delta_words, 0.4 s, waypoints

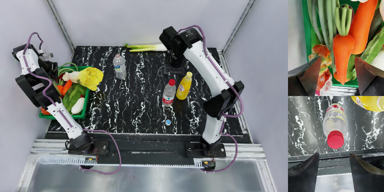R 140 616 482, 5 96 29, 99 -1 -13, 49. L -525 742 548, -3 97 24, 99 -1 13, 53. Camera 884, 0 85 52, 100 0 0

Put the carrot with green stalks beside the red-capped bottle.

R open 1 L right 12 down 58 near 9 tipnear 13 cw 1 tipright 2 close 1
